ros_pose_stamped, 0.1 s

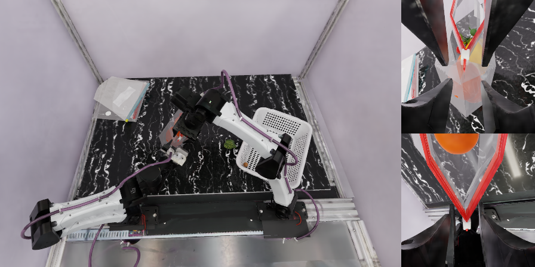R 234 97 246, 26 31 -91, -43 -81 -40, 36. L 214 121 218, 90 -44 -4, -41 -79 -45, 35. Camera -176 37 954, 51 -2 -86, -3 -100 0
right_pose: {position: {x: 0.2336, y: 0.0972, z: 0.2461}, orientation: {x: -0.947, y: 0.245, z: -0.089, w: 0.186}}
right_gripper: {position: 0.0358}
left_pose: {position: {x: 0.2139, y: 0.1209, z: 0.2179}, orientation: {x: -0.646, y: 0.321, z: -0.692, w: 0.003}}
left_gripper: {position: 0.0354}

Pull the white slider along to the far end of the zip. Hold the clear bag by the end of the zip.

right_pose: {position: {x: 0.2341, y: 0.0972, z: 0.2463}, orientation: {x: -0.947, y: 0.245, z: -0.086, w: 0.191}}
right_gripper: {position: 0.0349}
left_pose: {position: {x: 0.2170, y: 0.1150, z: 0.2248}, orientation: {x: -0.638, y: 0.321, z: -0.699, w: -0.013}}
left_gripper: {position: 0.0352}
